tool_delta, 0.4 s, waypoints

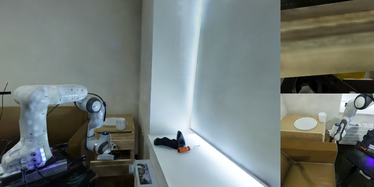R -290 811 1181, 1 98 19, -100 0 3, 83. Camera 852, 0 12 99, 100 0 0

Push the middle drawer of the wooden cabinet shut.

R521498354500502499501
